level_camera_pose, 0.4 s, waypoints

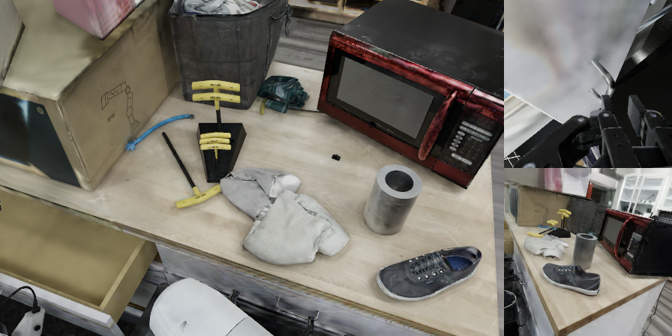R -666 963 385, -58 38 72, -23 77 -59, 22. Camera 854, 0 76 66, 100 1 0
R333741346442538572477577441022

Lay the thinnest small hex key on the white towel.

R370729334465573559466548419022
